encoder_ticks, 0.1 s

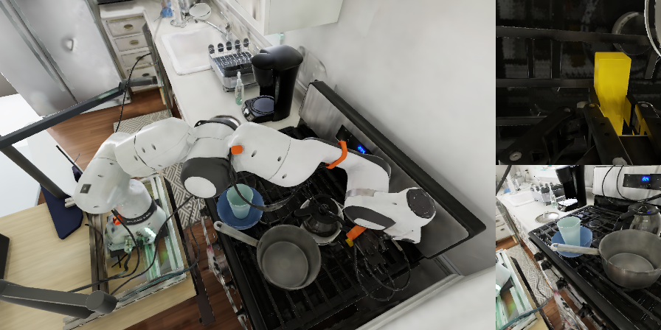R joints -30 55 -8 -60 18 114 -45, 661 -402 72, 9 15 -98, -8 99 15, 27. Camera 183 -535 867, 26 57 -78, 91 -41 0
1711,2676,1957,1365,2258,3346,1540,27

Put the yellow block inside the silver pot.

1705,2635,1950,1380,2249,3277,1547,0
